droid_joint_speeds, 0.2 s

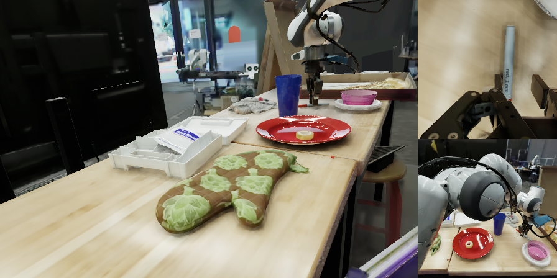R joints -23 35 -5 -87 3 121 -83, 623 -316 22, -2 1 -100, -81 59 3, 40. Camera -78 585 270, 82 -47 -32, -52 -85 -9

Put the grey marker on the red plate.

[0.00, 0.01, 0.00, 0.00, 0.00, 0.00, 0.00, 0.54]
